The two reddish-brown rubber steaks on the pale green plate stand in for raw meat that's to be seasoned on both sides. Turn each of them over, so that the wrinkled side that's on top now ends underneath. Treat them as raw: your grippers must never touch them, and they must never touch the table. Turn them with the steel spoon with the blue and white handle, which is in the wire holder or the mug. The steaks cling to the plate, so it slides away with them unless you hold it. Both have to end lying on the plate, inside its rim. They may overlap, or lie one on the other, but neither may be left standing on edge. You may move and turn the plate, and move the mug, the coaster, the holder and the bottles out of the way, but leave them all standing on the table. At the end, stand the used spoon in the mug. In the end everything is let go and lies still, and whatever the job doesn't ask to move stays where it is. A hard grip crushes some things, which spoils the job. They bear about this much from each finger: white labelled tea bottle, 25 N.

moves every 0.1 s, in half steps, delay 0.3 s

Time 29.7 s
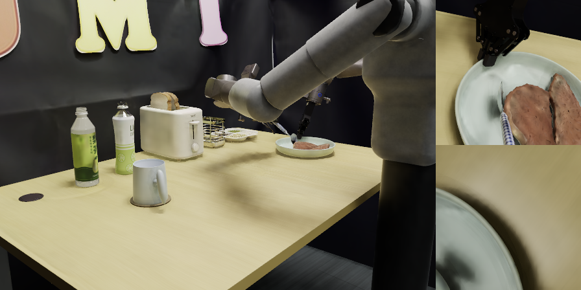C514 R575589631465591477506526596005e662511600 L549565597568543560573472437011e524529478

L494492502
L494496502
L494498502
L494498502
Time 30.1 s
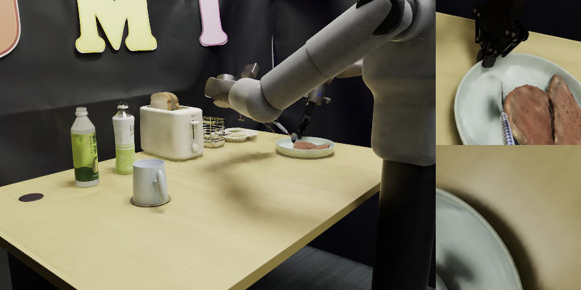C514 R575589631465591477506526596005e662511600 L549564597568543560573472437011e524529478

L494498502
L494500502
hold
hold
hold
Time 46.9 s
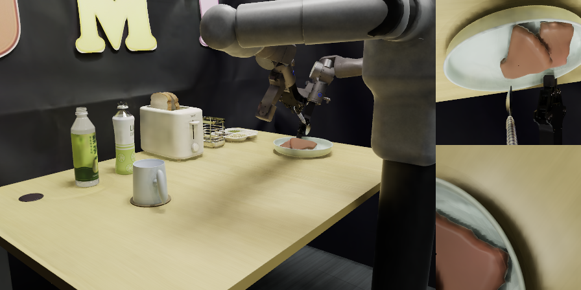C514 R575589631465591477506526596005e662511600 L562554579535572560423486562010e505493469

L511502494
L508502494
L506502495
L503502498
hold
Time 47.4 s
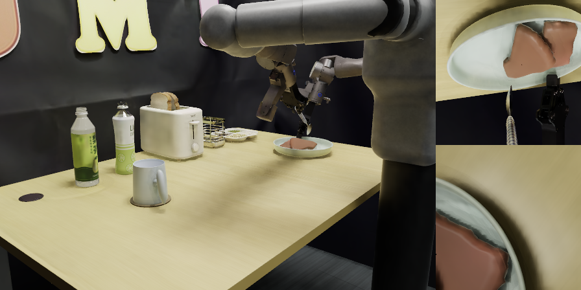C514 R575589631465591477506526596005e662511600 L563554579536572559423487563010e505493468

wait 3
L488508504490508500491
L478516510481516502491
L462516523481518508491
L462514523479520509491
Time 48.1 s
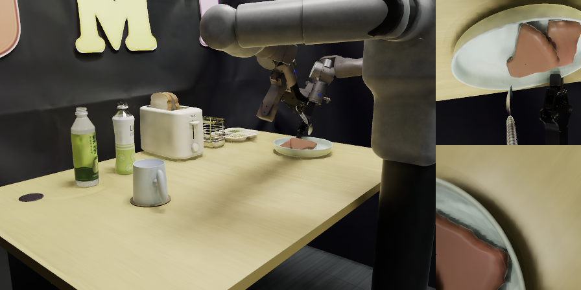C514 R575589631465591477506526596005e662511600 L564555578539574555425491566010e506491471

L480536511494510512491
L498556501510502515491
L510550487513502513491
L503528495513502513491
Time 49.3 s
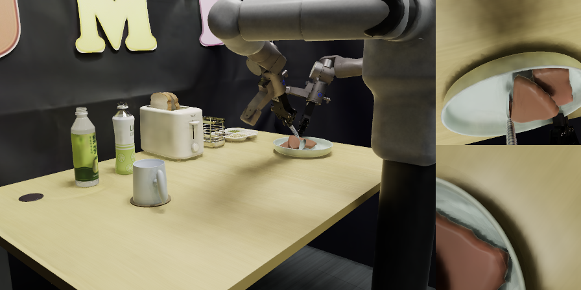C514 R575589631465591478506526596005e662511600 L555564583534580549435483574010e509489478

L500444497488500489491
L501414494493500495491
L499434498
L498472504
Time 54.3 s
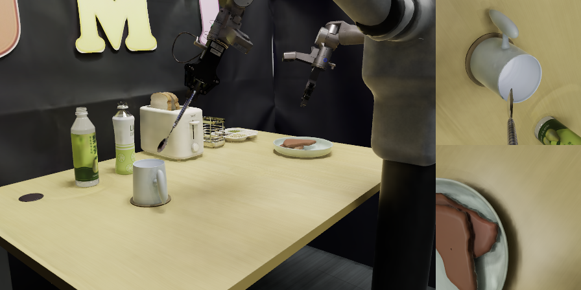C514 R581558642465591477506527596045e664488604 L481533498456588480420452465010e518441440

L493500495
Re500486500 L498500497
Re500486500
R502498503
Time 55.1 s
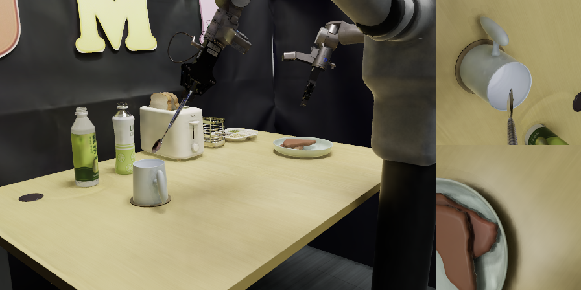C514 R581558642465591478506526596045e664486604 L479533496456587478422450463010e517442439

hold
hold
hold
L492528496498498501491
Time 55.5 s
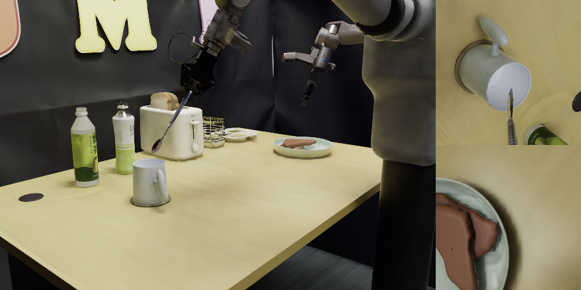C514 R581558642465591477506527596045e664486604 L479533496455587478422450463010e517442439

L484558492
L488566489
L490566490498498497491
L485570494
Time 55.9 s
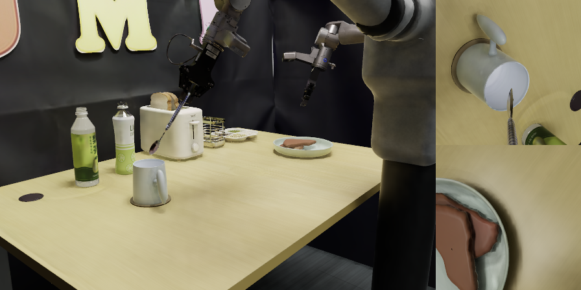C514 R581558642465591477506527596045e664486604 L477537495454586477423448463010e515445440

L491552495e475542504
L491544495e477542500
L484546500
L482554497
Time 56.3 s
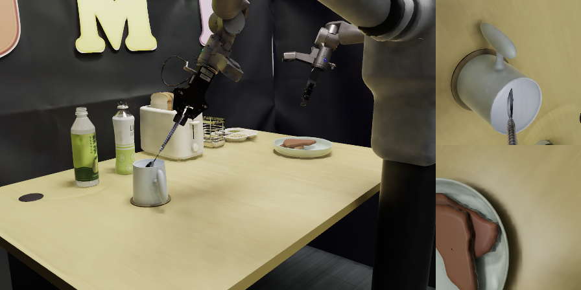C514 R581558642465591477506527596045e664486604 L474549494454586476423448463010e510452441

L482554497
L489532496
L500514497e493518498
L501502502499498498514e496510498
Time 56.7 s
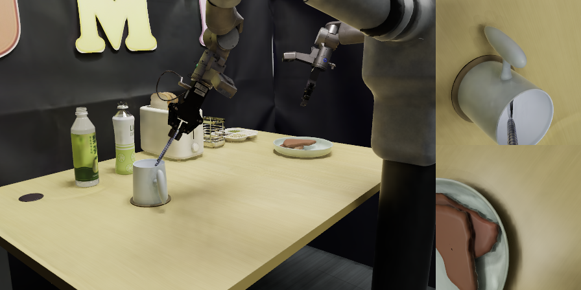C514 R581558642465591477506527596045e664486604 L470558494454586476423448463010e507459441

L503502500500498497506
hold
hold
hold
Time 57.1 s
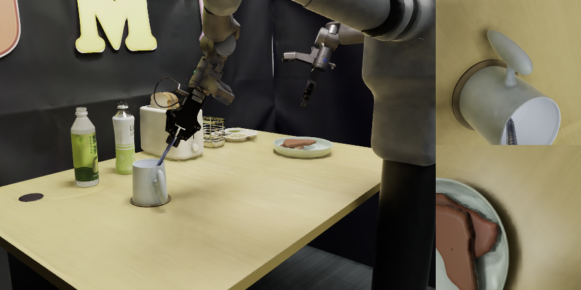C514 R581558642465591477506527596045e664486604 L470560493455586475423449462018e506462441

hold
hold
L500500500500500500514
L500500500500500500514
L500500500500500500510
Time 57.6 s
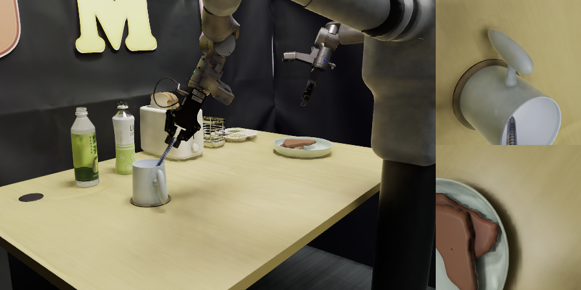C514 R581558642465591477506527596045e664486604 L470560493456586476422449462015e506462441

hold
hold
hold
hold
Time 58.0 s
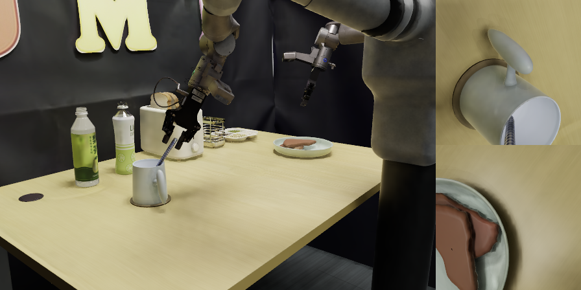C514 R581558642465591477506527596045e664486604 L470559493455586476422449462029e506461441

L515472509
L530444515
L530412525500502503515
L527400522500502503515
L511432517501502504510
L498472507
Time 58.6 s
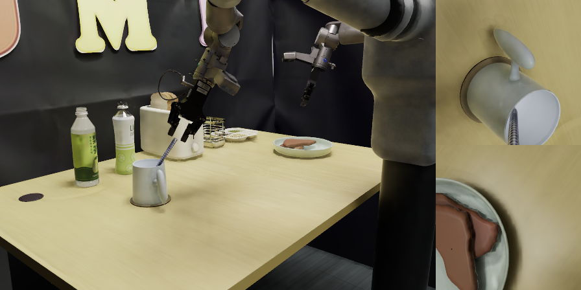C514 R581558642465591477506527596045e664486604 L475551495457587475422451462034e508457442

hold
hold
hold
hold
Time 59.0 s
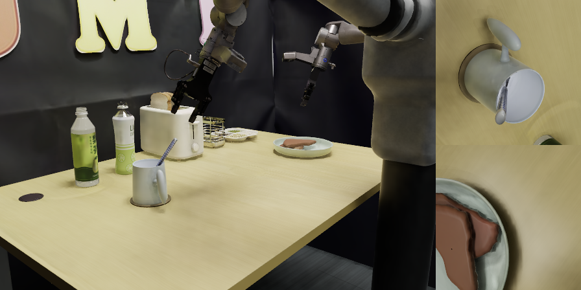C514 R581558642465591477506527596045e664486604 L477543497456586475422450462044e511451442

hold
hold
hold
hold
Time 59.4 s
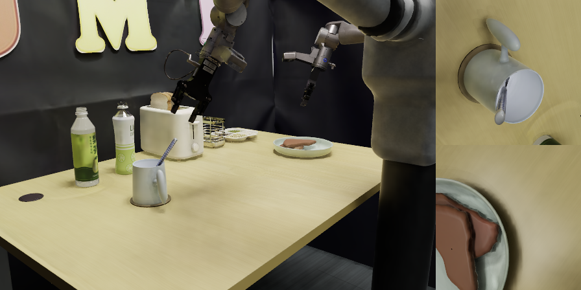C514 R581558642465591477506527596045e664486604 L477543497456586475422449462044e511450442

hold
hold
hold
hold
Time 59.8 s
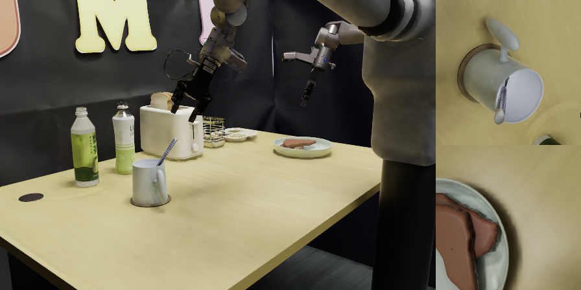C514 R581558642465591477506527596045e664486604 L477543497456586475422449462044e511450442

hold
hold
hold
hold
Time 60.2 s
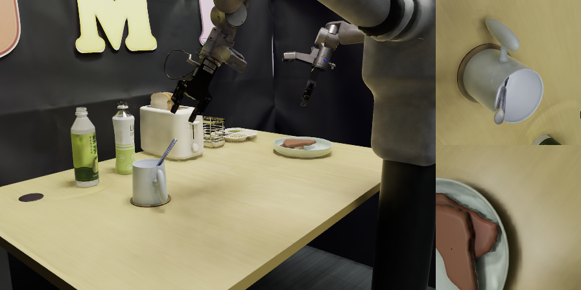C514 R581558642465591477506527596045e664486604 L477543497456586475422449462044e511450442

done
